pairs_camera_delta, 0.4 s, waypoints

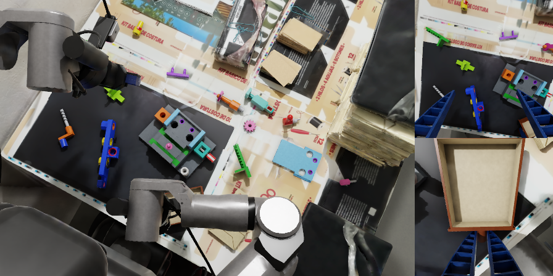R -134 208 919, 0 23 97, 20 95 -23, 16. L -225 -145 783, 9 -3 100, 97 22 -8, 102. Camera 971, 0 -22 -98

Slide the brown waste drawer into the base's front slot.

R: position x=-17 y=-27 z=-64 rotation rx=+0.7 ry=-1.5 rz=-6.6 grip=-15 | L: position x=-17 y=+1 z=+45 rotation rx=-11.8 ry=-1.3 rz=-10.4
